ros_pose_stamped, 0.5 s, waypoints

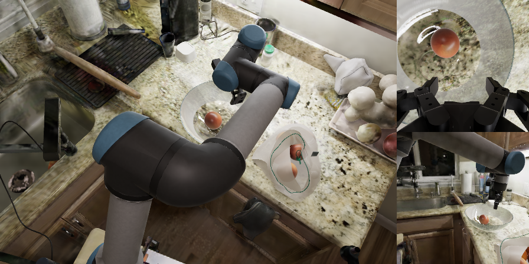R 693 48 146, 4 16 -99, 75 65 14, 72. Camera 20 -93 1010, 48 18 -86, 36 -93 0
pose: {position: {x: 0.6927, y: 0.0477, z: 0.1460}, orientation: {x: -0.410, y: -0.908, z: -0.082, w: 0.015}}
gripper: {position: 0.0721}

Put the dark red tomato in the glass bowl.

pose: {position: {x: 0.6301, y: -0.2038, z: 0.1299}, orientation: {x: -0.498, y: -0.859, z: -0.111, w: -0.048}}
